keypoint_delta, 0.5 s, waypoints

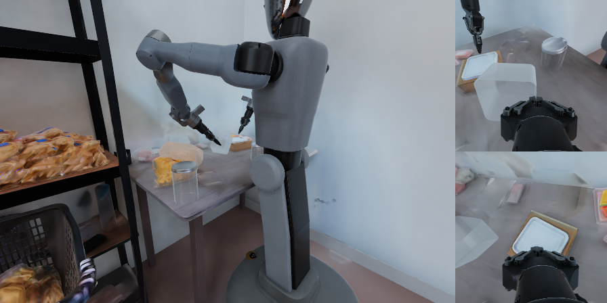R 80 286 1346, -43 90 -1, 44 22 87, 0. L -45 302 1103, 66 70 27, 28 10 -95, 2. Camera 397, 0 30 95, 100 0 0

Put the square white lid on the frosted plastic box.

R490511507501501499501501499 L519453508395561483408559476
